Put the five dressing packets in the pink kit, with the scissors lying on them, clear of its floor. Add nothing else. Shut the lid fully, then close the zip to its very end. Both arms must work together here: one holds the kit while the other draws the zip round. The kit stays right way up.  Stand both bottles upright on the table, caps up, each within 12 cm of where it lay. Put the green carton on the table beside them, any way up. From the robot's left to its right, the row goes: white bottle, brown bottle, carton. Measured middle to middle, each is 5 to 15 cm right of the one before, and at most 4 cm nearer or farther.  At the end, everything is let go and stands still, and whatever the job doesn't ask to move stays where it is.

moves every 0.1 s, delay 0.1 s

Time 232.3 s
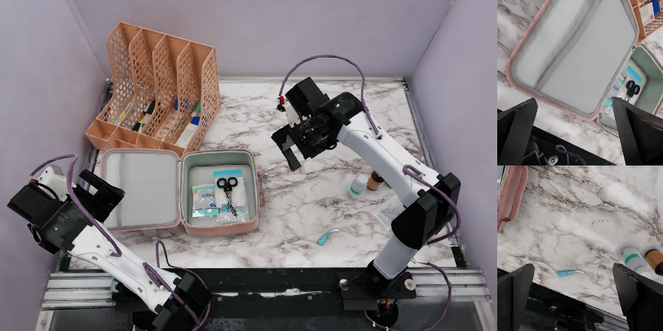C560 R539689366485594530580494560086 L416690331492571570565450558085

R534511486487480497500 L516523485506503480500
R522510487490485498500 L516526487509503481500
R508508487493489500500 L518526491511503482500
R499507488495492501500 L518524493511503485500
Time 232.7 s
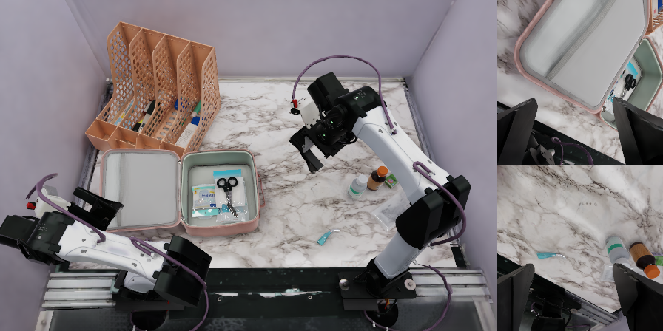C560 R548691365484597521572497570086 L415699325500570572553439559085

R499506490496495501500 L515520496511502487500
R499505492497496501500 L514514500511502491500
R499505492497497501500 L513512502511501492500
R499503494497498501500 L512509503510500493500
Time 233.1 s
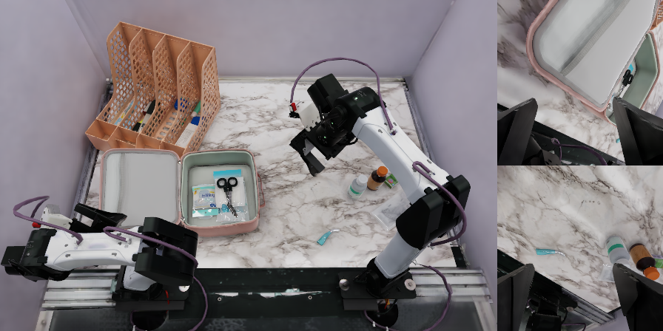C560 R548692364483597518569498572086 L416707322505566575546432557085

R499501496 L510506504510500493500
R499500498 L509505504509500493500
L509504505509499494500
L509504505508499494500
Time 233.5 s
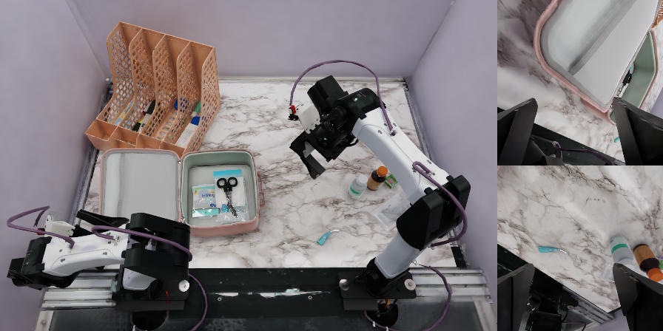C560 R548692363482597516568500573086 L416711322507564577544429555085

L508503505508498494500
L508501505508499494500
L507498506508499495500
L508496506507499496500
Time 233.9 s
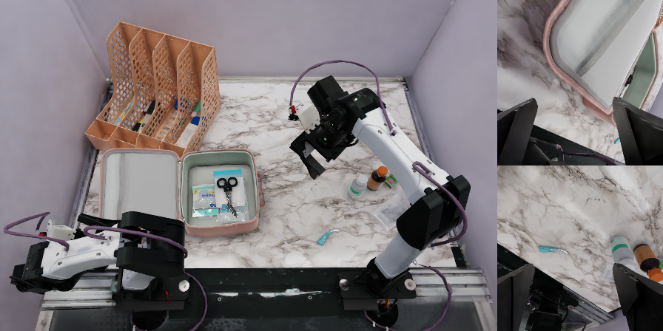C560 R548692363482597516568500573086 L416713321508562578542427554085

L509495507507499496500
L509495506506499495500
L509494507506499495500
L508494506505499495500
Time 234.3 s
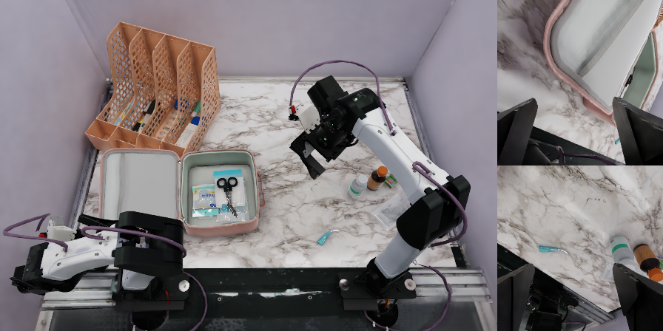C560 R548692363482597516568500573086 L416713322508561579543426553085

L507495504504499495500
L506496503503499496500
L504498501
L503499500
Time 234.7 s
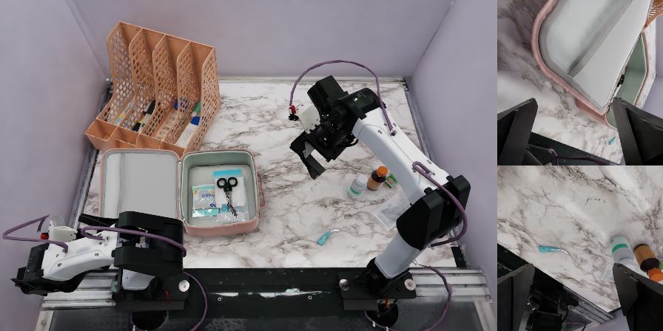C560 R548692363482597516568500573086 L418712323509557582539423550085

hold
hold
hold
hold
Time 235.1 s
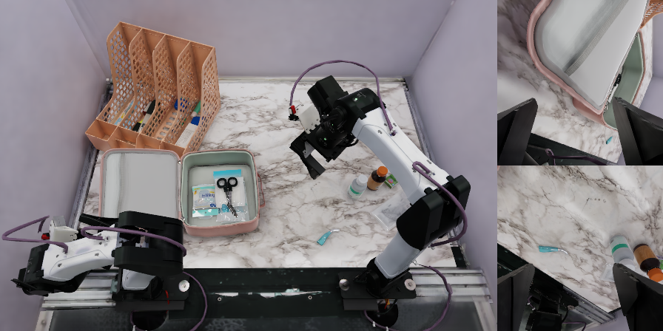C560 R548692363482597516568500573086 L418711323509557582539422550085

L499503511499500503500
L499505522500500506500
L498506530500500506500
L492504531501498504500
L488494522502497504488
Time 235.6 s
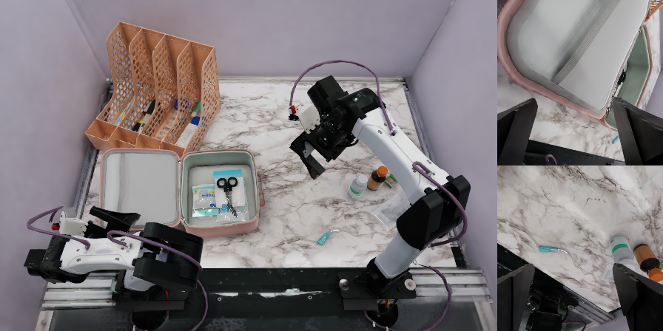C560 R548692363482597516568500573086 L422714329511558581547425548085

L488486514502497507488
L492477506502500512484
L497471502503503517491
L501465501502507521489
